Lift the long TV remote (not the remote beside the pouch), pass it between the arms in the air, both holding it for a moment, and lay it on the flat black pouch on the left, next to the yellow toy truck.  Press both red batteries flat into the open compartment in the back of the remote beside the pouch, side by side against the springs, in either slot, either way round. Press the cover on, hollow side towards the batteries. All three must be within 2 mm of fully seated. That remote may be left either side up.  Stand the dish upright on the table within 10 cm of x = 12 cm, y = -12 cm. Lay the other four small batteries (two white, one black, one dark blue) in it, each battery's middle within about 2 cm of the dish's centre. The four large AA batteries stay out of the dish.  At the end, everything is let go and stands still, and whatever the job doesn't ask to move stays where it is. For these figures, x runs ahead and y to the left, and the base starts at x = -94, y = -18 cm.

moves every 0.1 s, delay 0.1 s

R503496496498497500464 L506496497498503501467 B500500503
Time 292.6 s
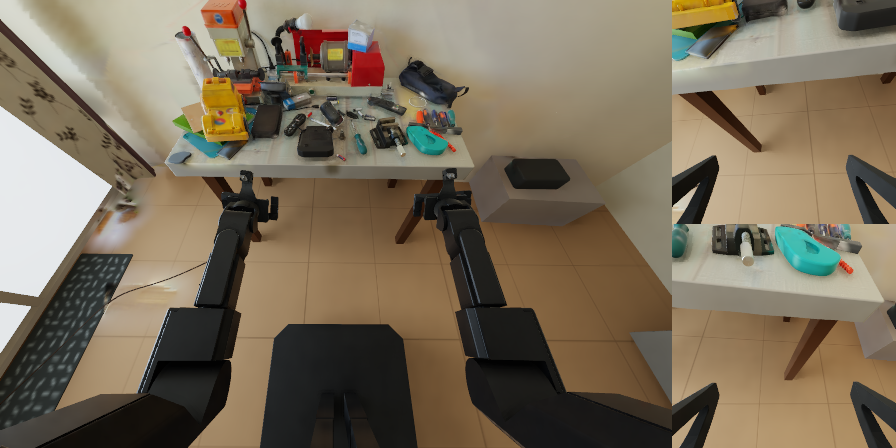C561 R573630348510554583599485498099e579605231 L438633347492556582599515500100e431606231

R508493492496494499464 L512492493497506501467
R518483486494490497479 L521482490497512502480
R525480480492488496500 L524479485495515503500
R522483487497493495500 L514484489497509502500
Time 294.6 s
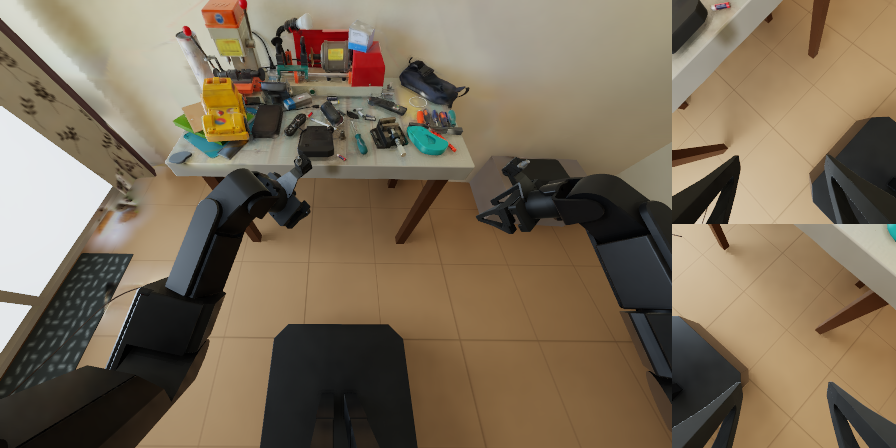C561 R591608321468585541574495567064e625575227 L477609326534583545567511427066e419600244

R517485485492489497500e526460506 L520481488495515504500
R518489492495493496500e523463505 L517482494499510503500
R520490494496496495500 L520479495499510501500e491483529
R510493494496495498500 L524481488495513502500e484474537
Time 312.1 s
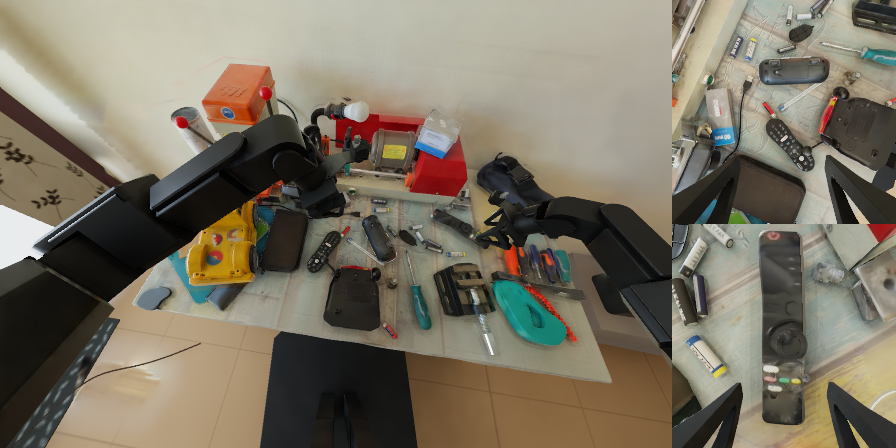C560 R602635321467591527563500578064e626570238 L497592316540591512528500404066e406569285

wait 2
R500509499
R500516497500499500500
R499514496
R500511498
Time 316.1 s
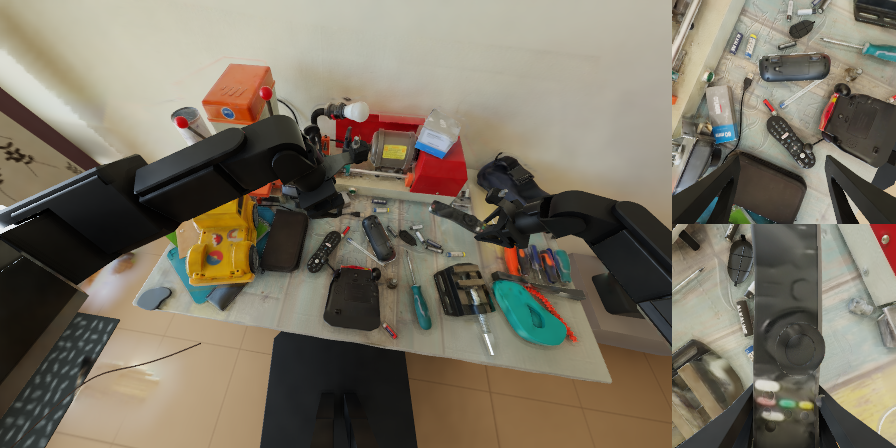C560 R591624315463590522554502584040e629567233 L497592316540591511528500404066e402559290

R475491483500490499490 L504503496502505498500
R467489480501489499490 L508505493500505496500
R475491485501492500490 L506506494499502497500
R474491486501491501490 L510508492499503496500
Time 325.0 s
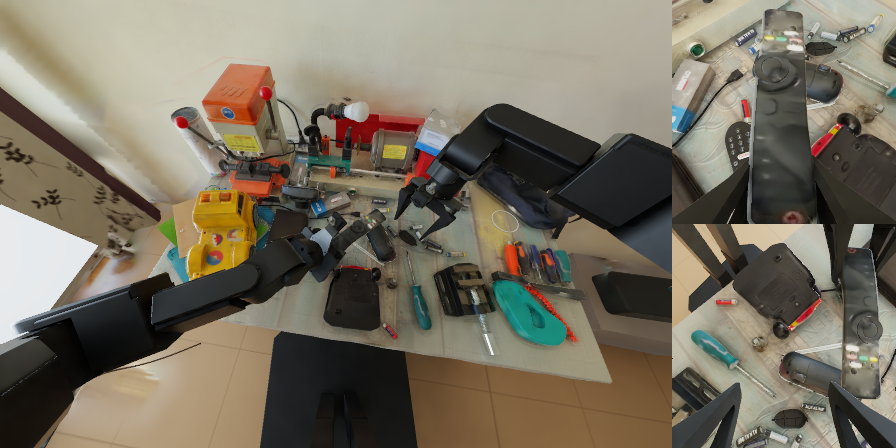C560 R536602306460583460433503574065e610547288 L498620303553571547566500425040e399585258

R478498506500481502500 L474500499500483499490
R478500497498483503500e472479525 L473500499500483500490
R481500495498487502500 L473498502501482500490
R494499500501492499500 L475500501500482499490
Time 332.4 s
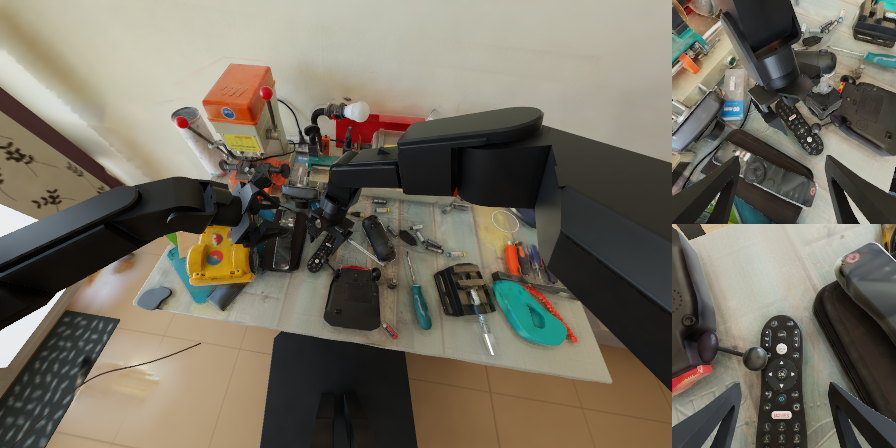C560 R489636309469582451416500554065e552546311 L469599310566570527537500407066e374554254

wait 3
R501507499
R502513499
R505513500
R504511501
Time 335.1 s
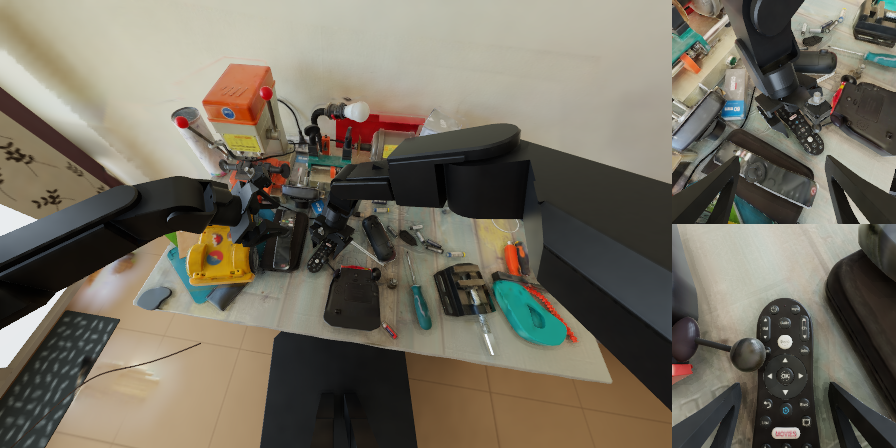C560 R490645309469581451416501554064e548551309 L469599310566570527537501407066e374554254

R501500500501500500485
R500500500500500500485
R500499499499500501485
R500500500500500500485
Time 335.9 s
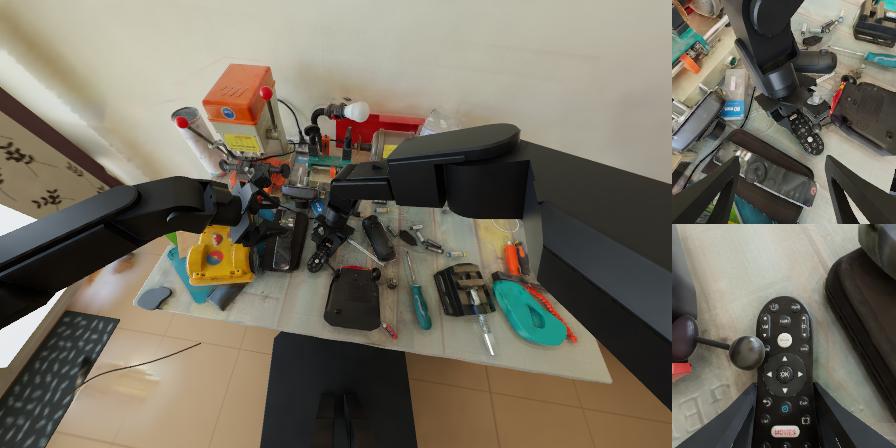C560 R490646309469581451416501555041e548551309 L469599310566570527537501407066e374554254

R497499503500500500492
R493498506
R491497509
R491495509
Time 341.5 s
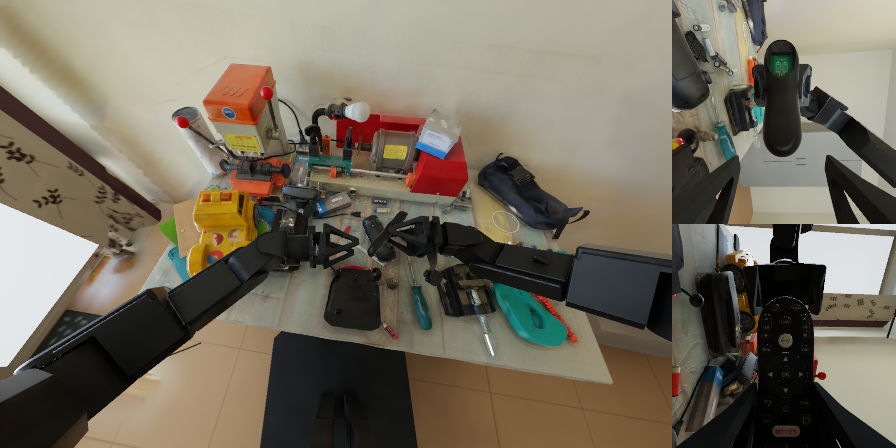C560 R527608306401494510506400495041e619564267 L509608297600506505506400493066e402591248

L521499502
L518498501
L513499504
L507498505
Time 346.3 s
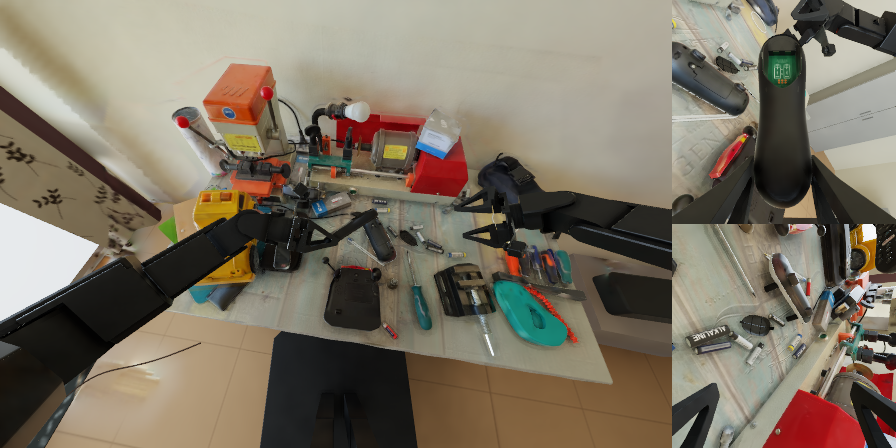C560 R577617318423562518446423533099e636533257 L496609302595530491520420443042e393580257

R537499515495505484500 L464502514516505510490e485485499
R538499516495505484500 L464503515515504510490
R541502514494506483500 L463502515515504510490
R541502516494506483500 L462502516516504510490
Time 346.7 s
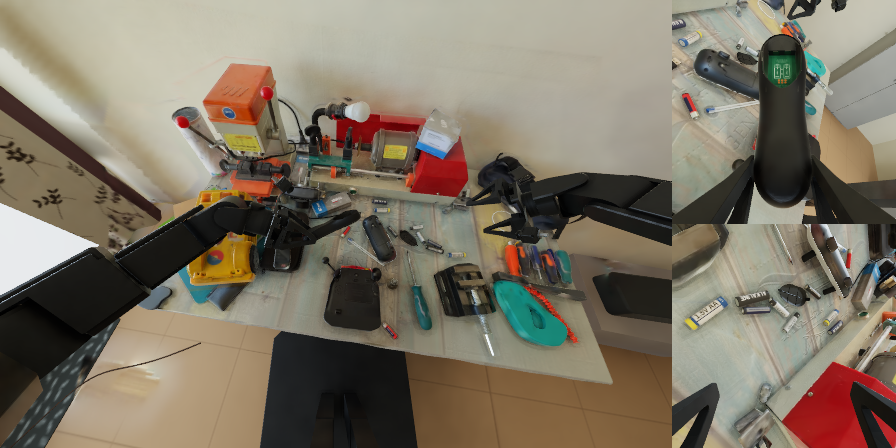C560 R591618322441579515433441544099e636530258 L484609305590543490521438425042e388574257

R538502516494505483500 L463502515516505510490
R537502517494505483500 L463501515516504510490
R531503517493504484500 L463500516516504510490
R531503518493504484500 L463500515516504509490
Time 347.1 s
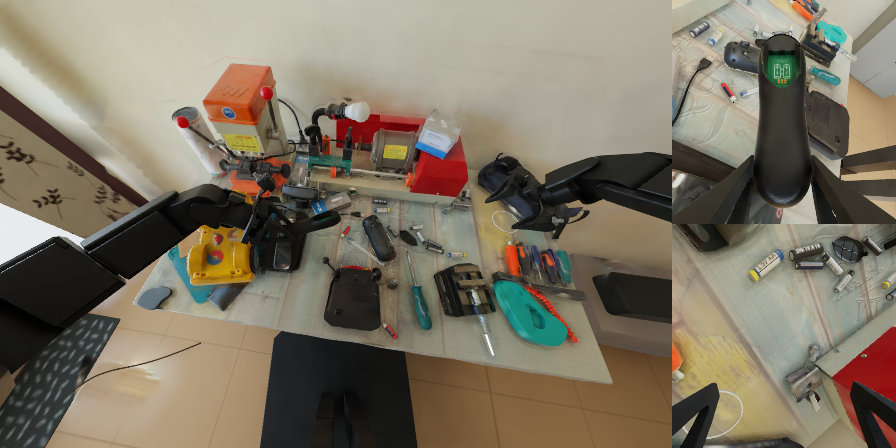C560 R608619326463593509425465556099e635527261 L471610308583556493519460411042e383568257

R533504518494505484500 L463499516516504509490
R535504517494505483500 L463499515515504509490
R533509516493505484500 L463499515515504509490
R530514516494505485500 L464499515515504509490
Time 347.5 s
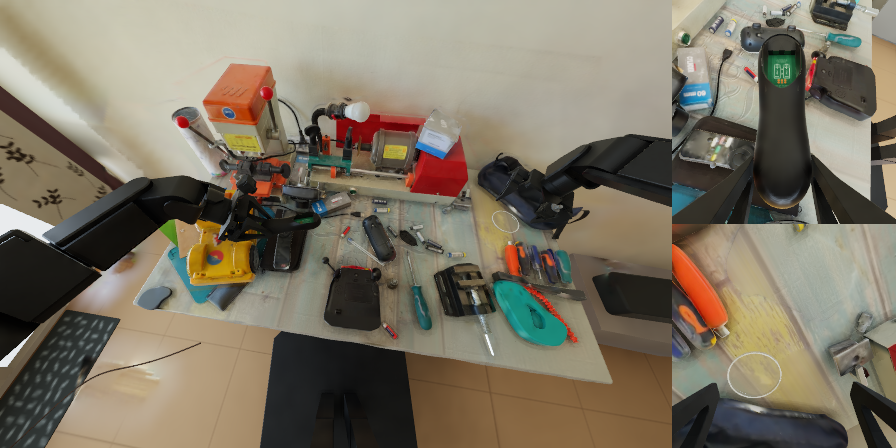C560 R621621330486599499423489563099e631527270 L459611311575566498513483402042e379563255

R524523514497503491500 L472498512511502506490
R519526510499501497500 L482497509506499504490
R519527503499502498500 L487501505504499504490
R516525500498502498500 L489502503503500503490
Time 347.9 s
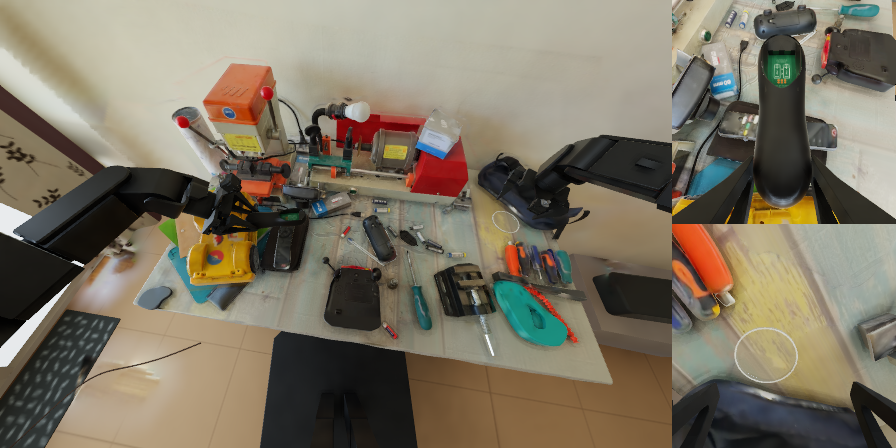C560 R629629336495600497424498565099e624532278 L451610315571571505510498400042e377561253

R510516501 L492501501
R506513502 L493503500
R505513500 L494503499
R504514499 L494503499
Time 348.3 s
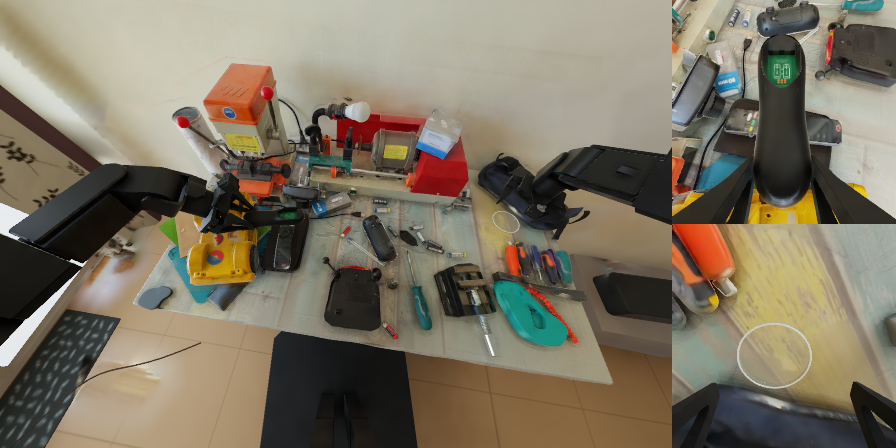C560 R632634337496600496425499566099e621536281 L450610316570571506509500400042e377561253

R503512500 L494503499
R502511500 L494503499
R502511500 L496503499
R502511499 L498502500
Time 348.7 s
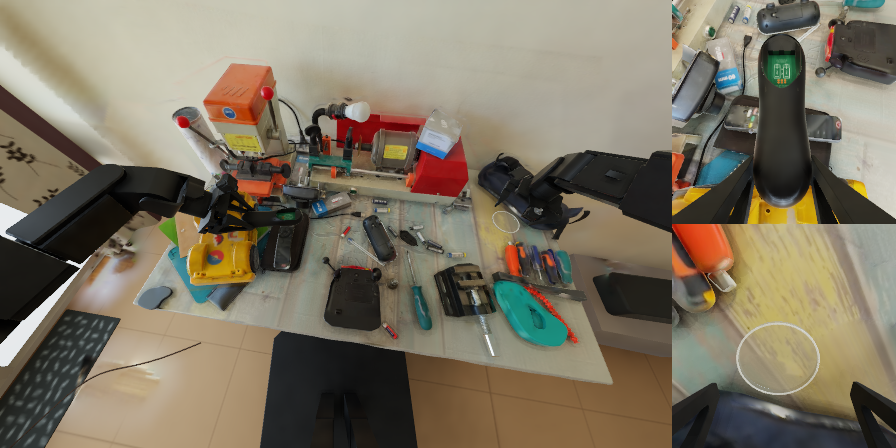C560 R634638337496600496425500566099e619539283 L449610315570572506509500400042e376561253

R502510500
R501507499
R501505499
R500503499
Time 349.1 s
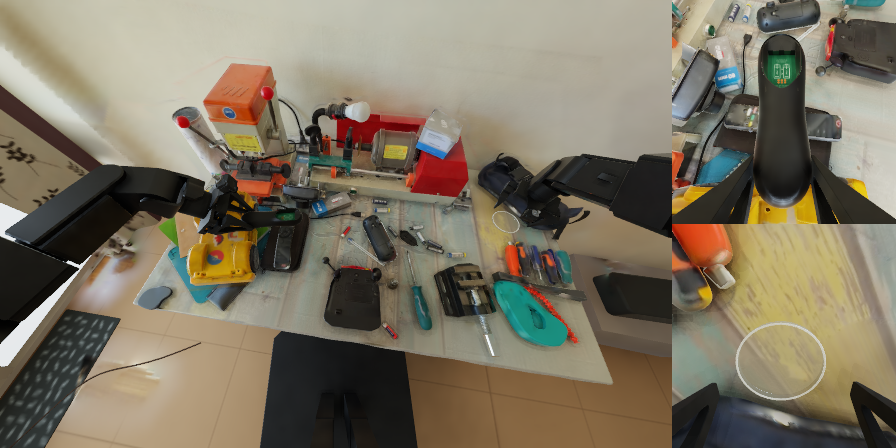C560 R635640337496600496425500566099e618541284 L449610315569572507509500400042e376561253

R499503499
R498504499
R498504499
R499503499
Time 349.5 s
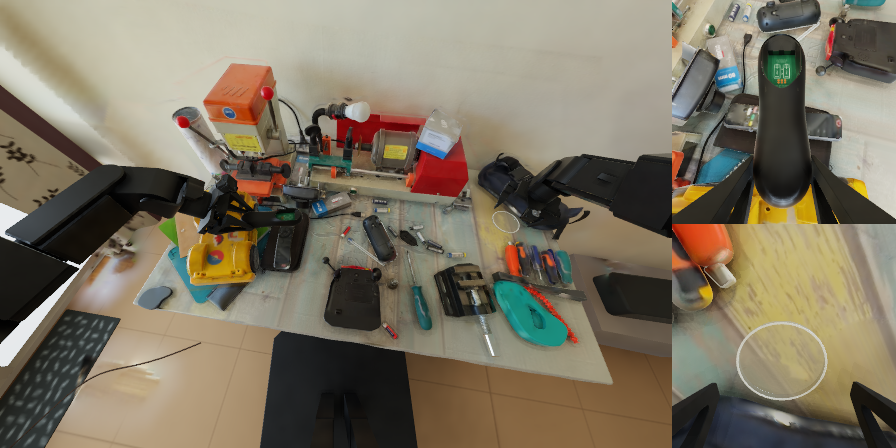C560 R635640337496600496425500566099e617541284 L449610315569572507510500400042e376561253

hold
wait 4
R500506498
R500510496
R500509495
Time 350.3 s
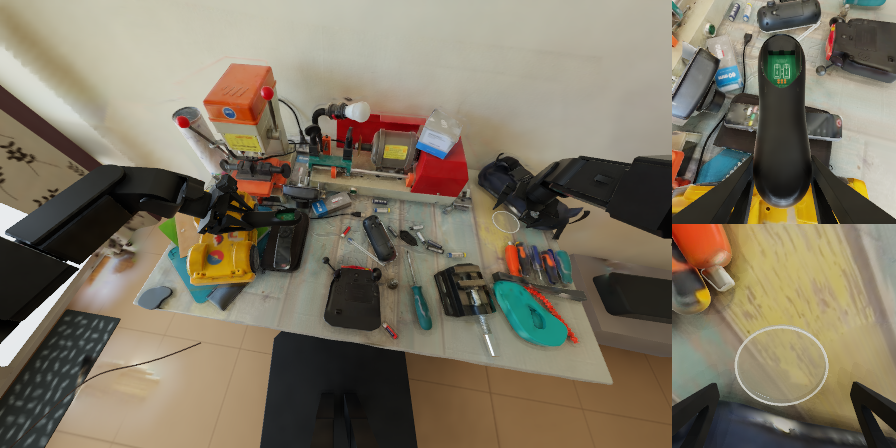C560 R635642336496600495425501566099e617542284 L449610316569572507510500400042e376561253

R500506498
R501506501
R500505501
R500505500
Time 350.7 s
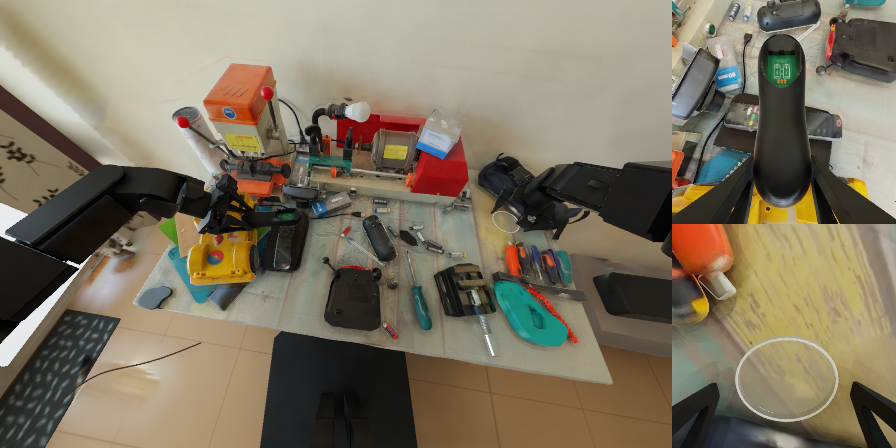C560 R635645335497600494424501565099e616544284 L449610316569572507510500400042e376561253

R501505501
R501507501
R500508501
R500504501
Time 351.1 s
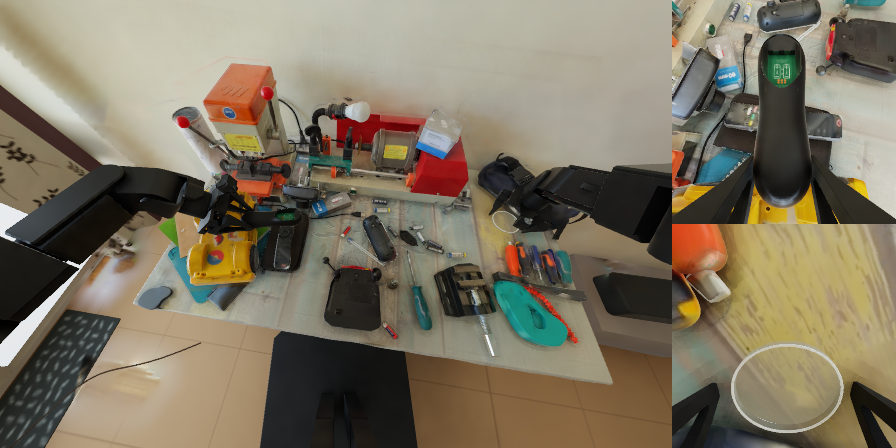C560 R635647335497600494424501565099e614546285 L449610316569572507510500400042e376561253

hold
hold
hold
R500501500501500500495
R500501500501500500495
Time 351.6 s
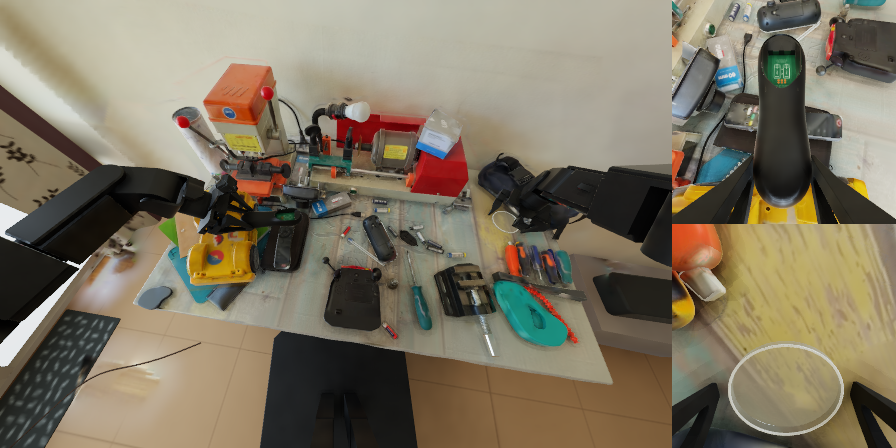C560 R635648336497600495424501565098e613547286 L449610316569572507510500400042e376561253

R500501498500500500492
R501501498499500500492
R501501498499500500492
R500501499500500500492
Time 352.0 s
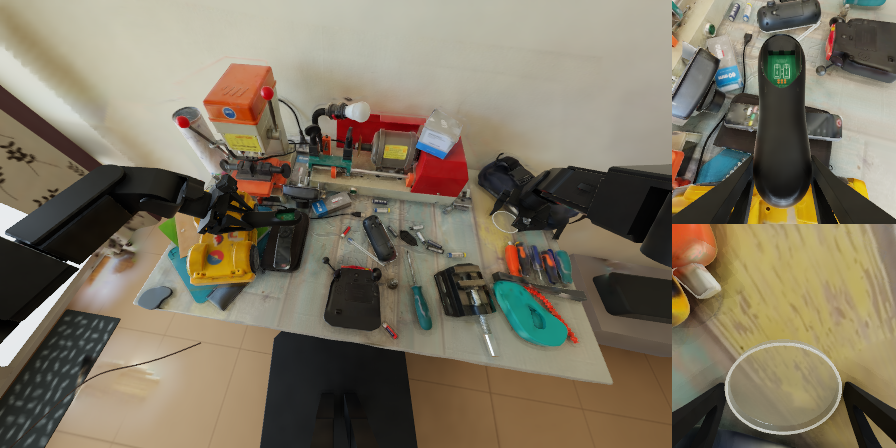C560 R635648336496600496424500566087e613547286 L449610316569572507510500400042e376561253

R500501500500500500492
R500501499500500500492
R500501499500500500492
R499500499500500500495
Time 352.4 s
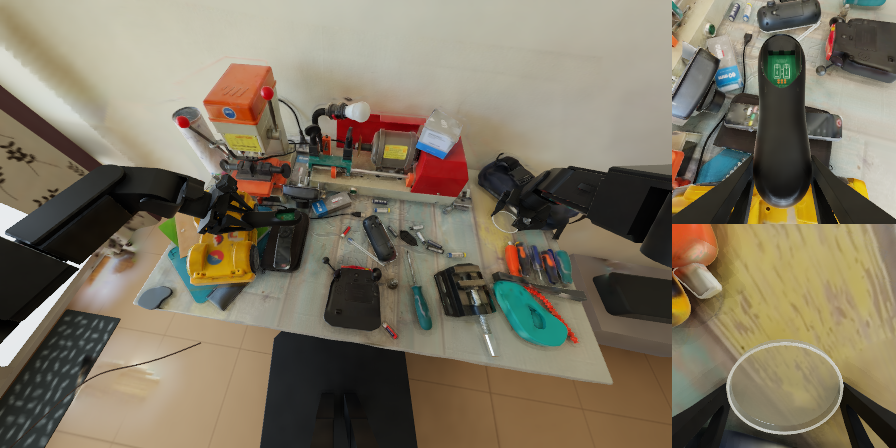C560 R635648336496600496425500566079e613547286 L449610316569572507510500400042e376561253

R500500499500500500495
R497486496500500500506
R494471493
R479455492501498502500
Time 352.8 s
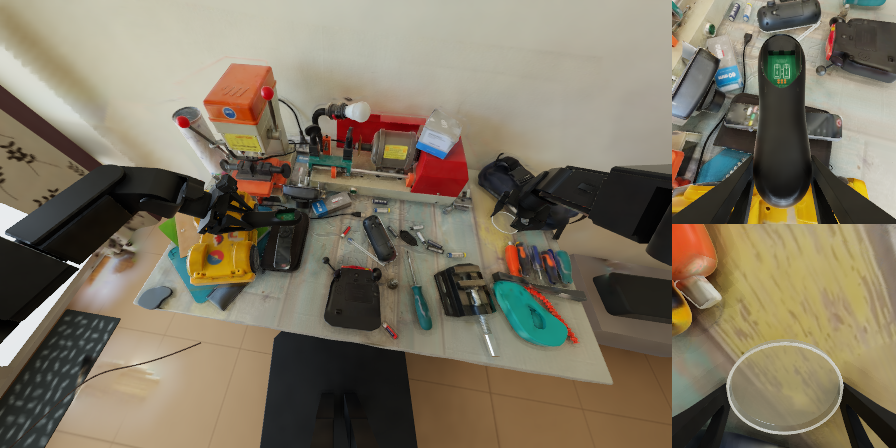C560 R633647334498600494425502567079e616545284 L448610316569572507510500400042e376561253

R472445496503498502500
R459458498503496503500
R454475499502496503500
R456482498502497502500
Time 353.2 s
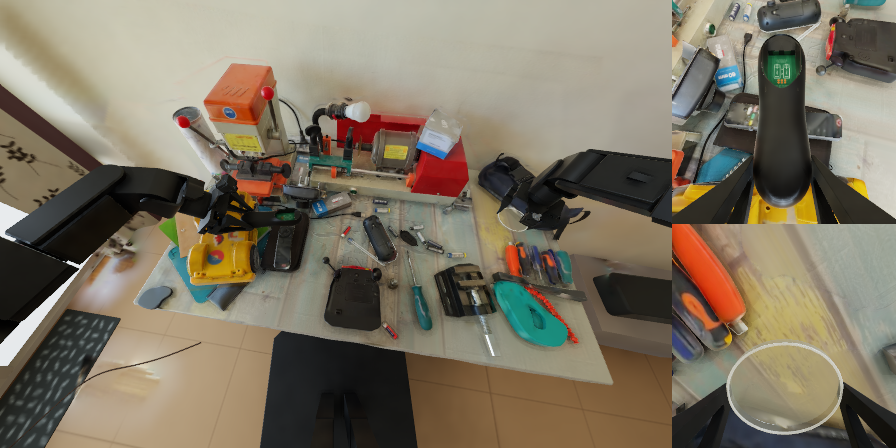C560 R625633328498600493426503567079e626533276 L449610316569572507510500400042e376561253

R470484502503498502500
R471484504503497503500
R473485502503498500500
R464484500503497501500
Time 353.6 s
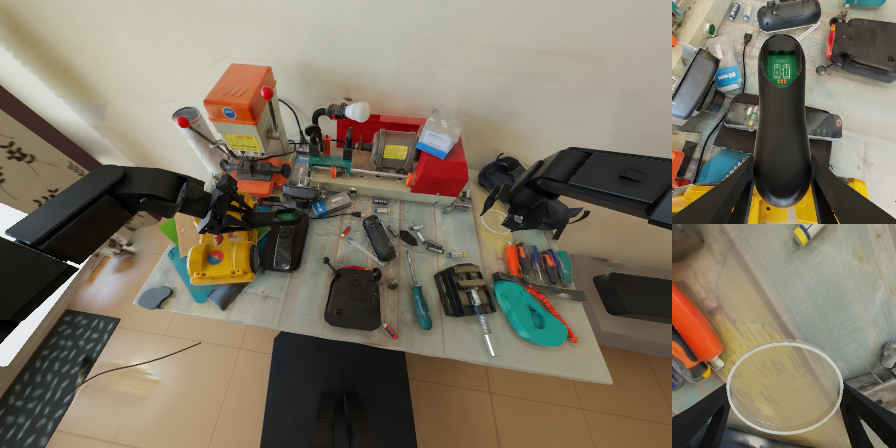C560 R611631326498600493424503565079e626533276 L449610316569572507510500400042e376561253

R471486503502497502500
R471489503502496502500
R469492503503496500500
R455493502502493502500
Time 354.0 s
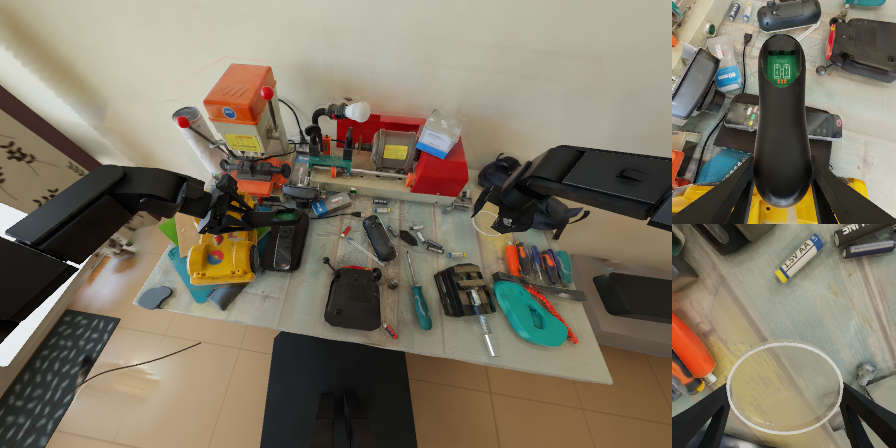C560 R603629324499600493423503564079e626533276 L449610316569572507510500400042e376561253

R463494503502494503500
R467496500501495502500
R468496497501497501500
R458497497501495502500
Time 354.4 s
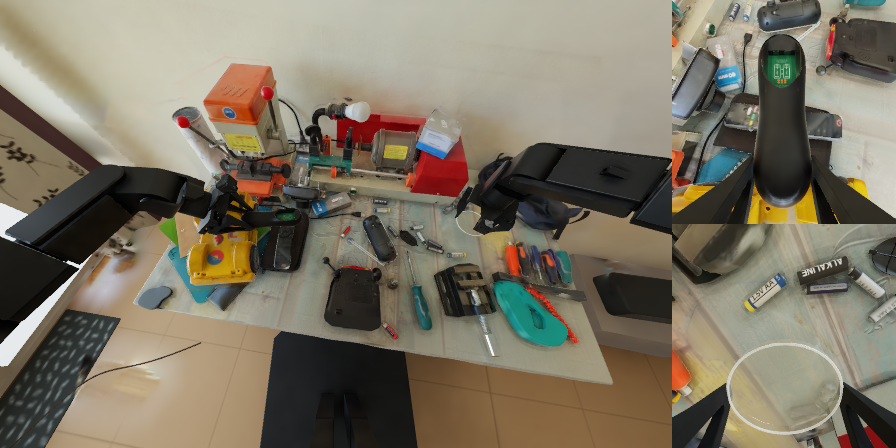C560 R590628323499600494420502560079e624535279 L449610316569572507510500400042e376561253

R464496499501495502500
R467496499501495502500
R467496498501496501500
R458497496501494502500
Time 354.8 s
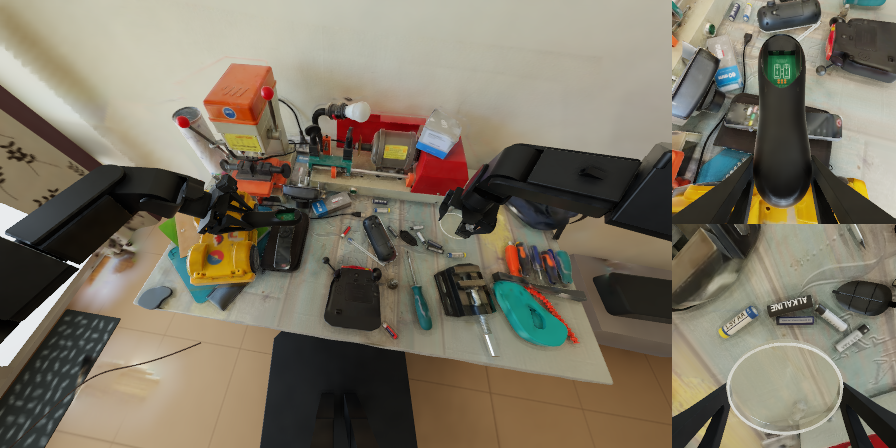C560 R578628321499600494417502556079e620539282 L449610316569572507510500400042e376561253

R465497499501495502500
R468496499501496502500
R469496498501496501500
R458496496501494502500
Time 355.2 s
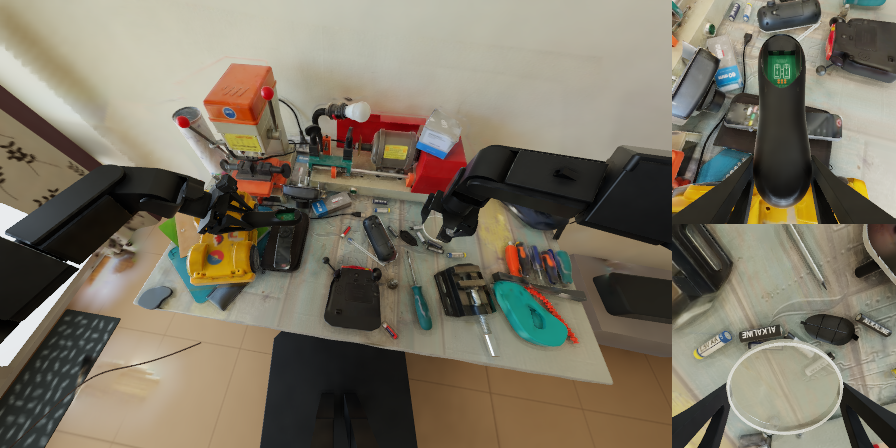C560 R566628319499600494414502551079e615543285 L449610316569572507510500400042e376561253

R466496498501495502500
R468496498501496502500
R469496498501497500500
R458497496501495502500e476508515
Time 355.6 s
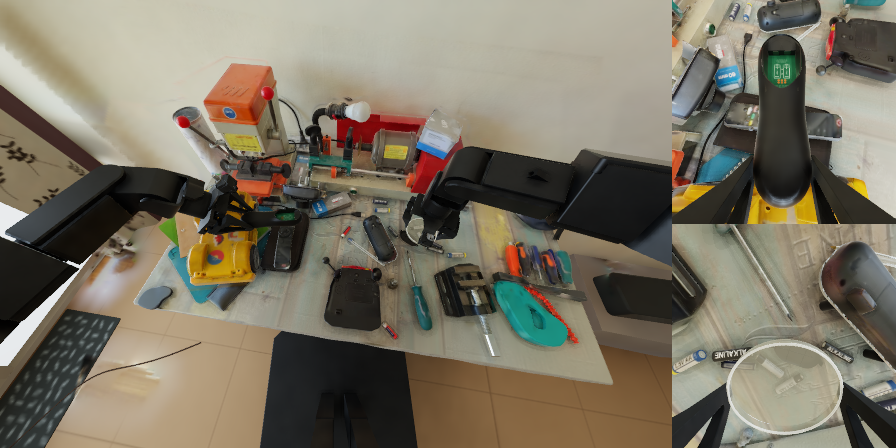C560 R555628317500600494412503547079e609548289 L449610316569572507510500400042e376561253

R465497498501495503500e481501514
R474495502502496500500
R472493505503497499500
R460494502502496502500
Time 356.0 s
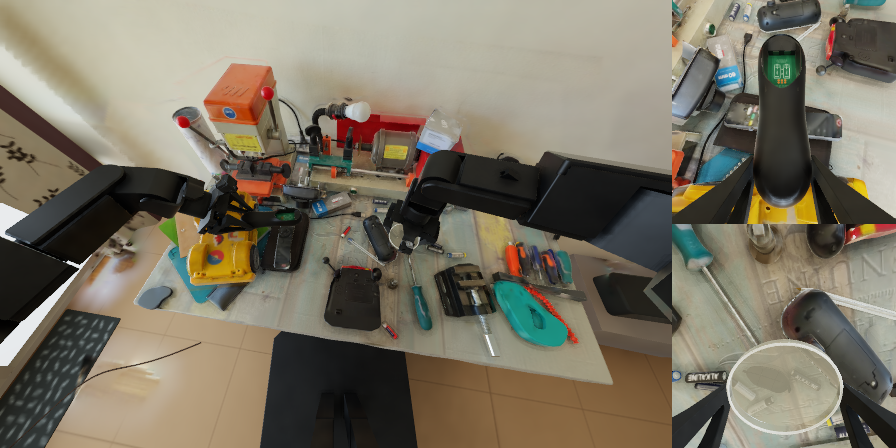C560 R543629314500600493409503542079e601552293 L449610316569572507510500400042e376561253

R466498497500496503500e478503512
R472499498500497501500e480499512
R476498505503497498500
R465495506503497500500
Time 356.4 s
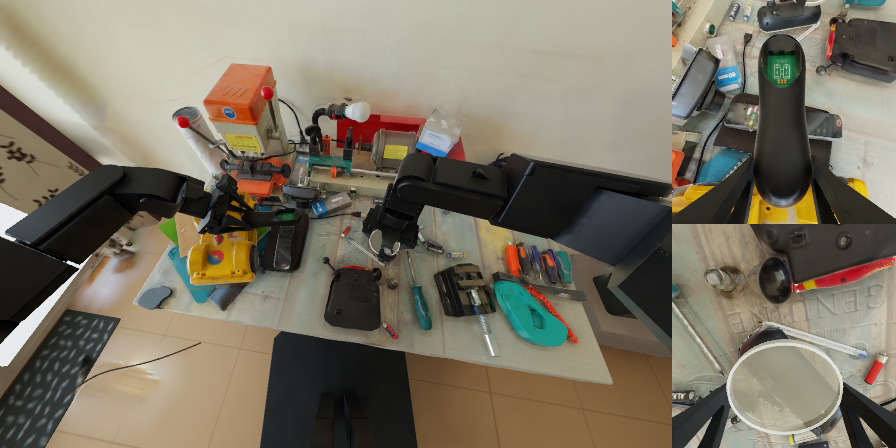C560 R530630310499600492407502536079e592556297 L449610316569572507510500400042e376561253

R468494502501497502500
R472502498e476498511
R476507500500499499500e475496511
R480507509503498497500
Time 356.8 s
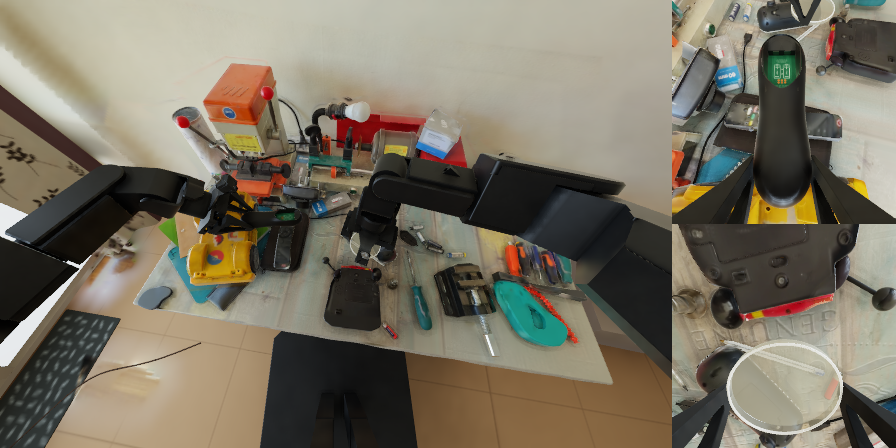C560 R517630308497600492405500532079e583559300 L449610316569572507510500400042e376561253

R475500508
R485499506
R491502506e488486511
R493506504e488483512
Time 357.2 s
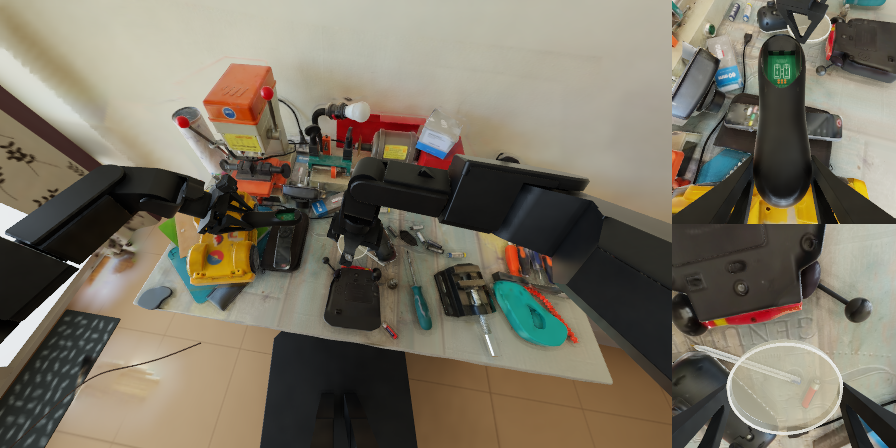C560 R508632308496600493405499531079e574560302 L448610316569572507510500400042e376561253

R498504512503499496500
R494500513503501499500
R493500510503500500500
R494501508e489482510
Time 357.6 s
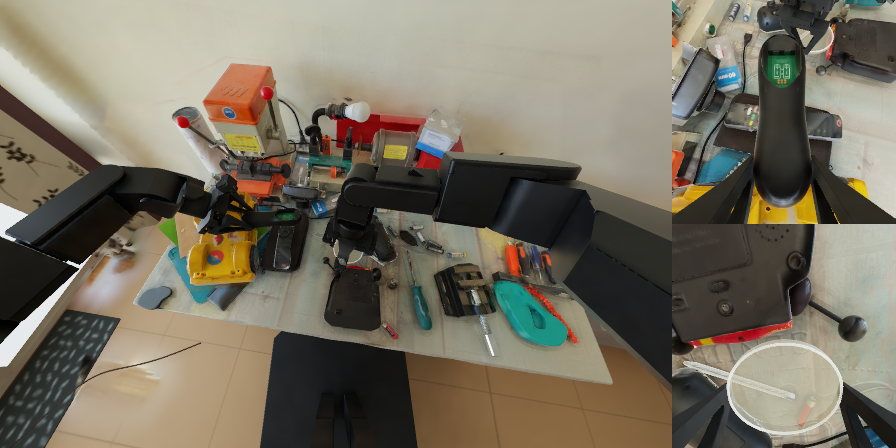C560 R506635307498600492405500531079e571557304 L448610316569572507510500400042e376561253

R495501507e487479512
R498499513504499497500
R497498513503501499500
R498498509
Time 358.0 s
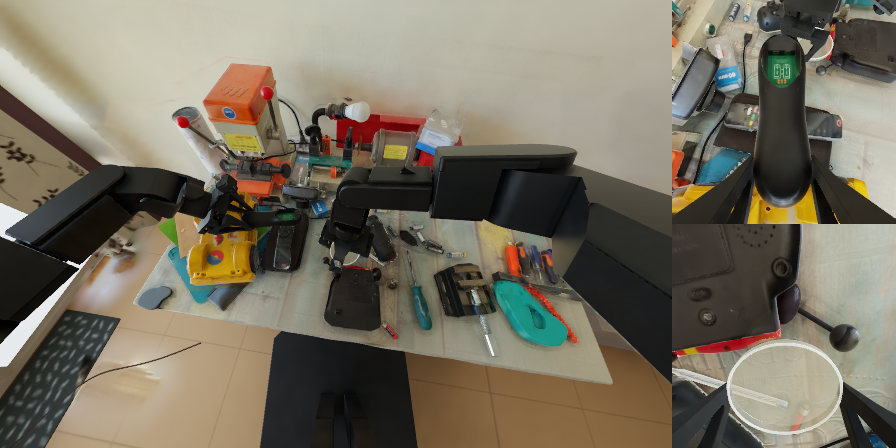C560 R504637306498600492405500530079e567554307 L448610316569572507510500400042e376561253

R500497509e496489505
R500496508e496489505
R502494511503500499500
R499494511
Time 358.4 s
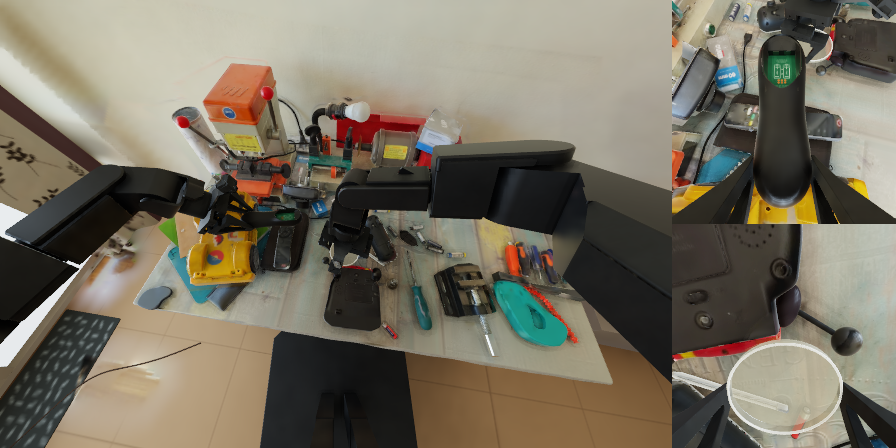C560 R504638306498600492405501531079e566553307 L448610316569572507510500400042e376561253

R499495508
R499497505
R500499503
hold
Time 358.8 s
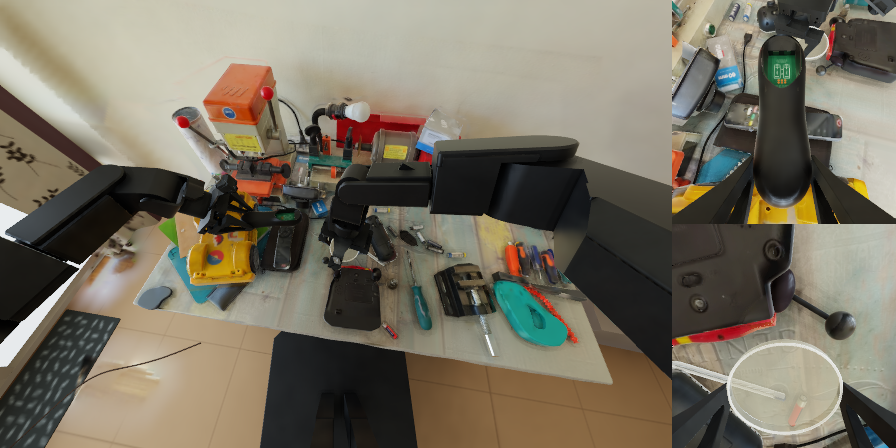C560 R504636309498600494405500531079e566552308 L448610316569572507510500400042e376561253

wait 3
R500507499
R501515499
R502520498
R503520496e492503500
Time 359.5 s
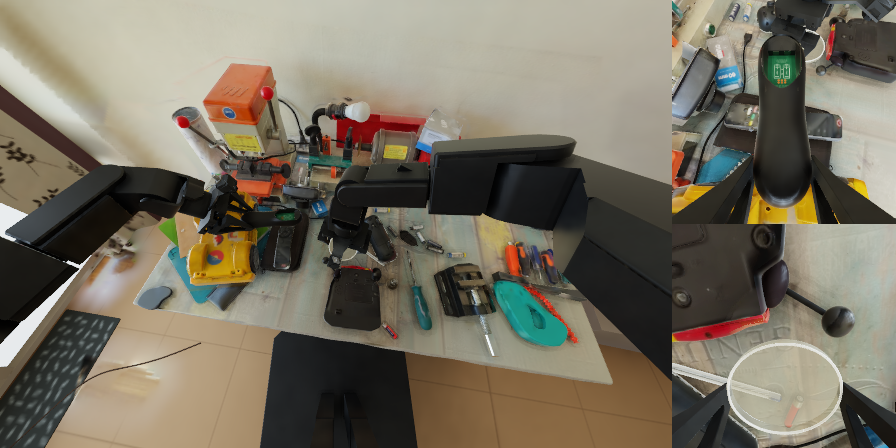C560 R503638310497600495405499531079e565552308 L448610316569572507510500400042e376561253

R502516493e493502500
R505513493
R504511493
R504509494
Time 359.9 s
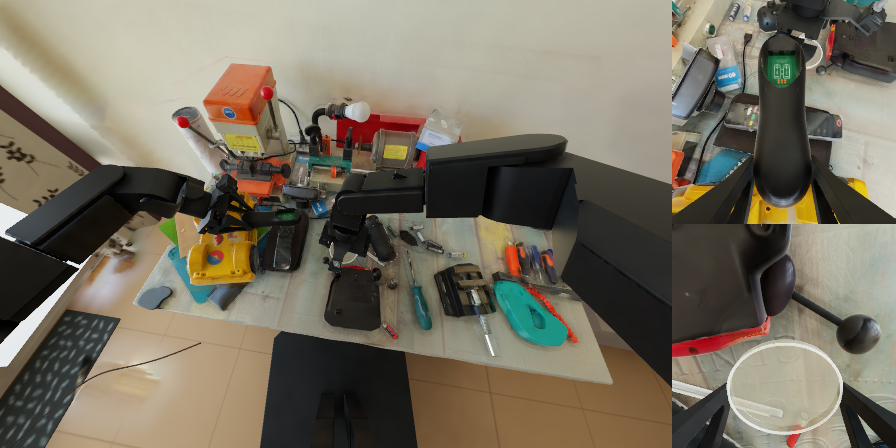C560 R504643310498600495405499531079e563552308 L448610316569572507510500400042e376561253

R505509493
R506510491
R507511491
R507511491
